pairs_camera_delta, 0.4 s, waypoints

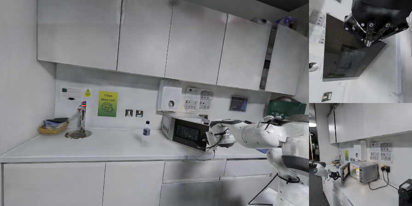R 436 326 1075, -36 35 86, 15 94 -32, 0. Camera 498, 12 -99 -10

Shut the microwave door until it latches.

position x=+28 y=-6 z=+51 rotation rx=-0.8 ry=+3.6 rz=+2.7
